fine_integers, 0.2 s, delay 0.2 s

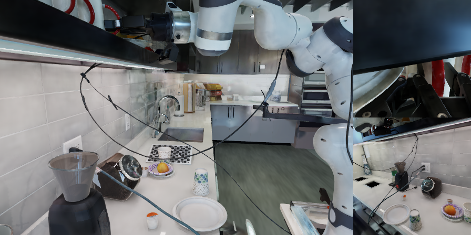R 692 82 701, 88 47 -4, -47 88 1, 34. Camera 396 632 575, 20 -96 -20, -98 -20 0
69235,8250,70056,-3896,15822,3856,3441

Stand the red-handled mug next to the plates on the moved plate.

69730,7876,70807,-3893,15710,3717,3441
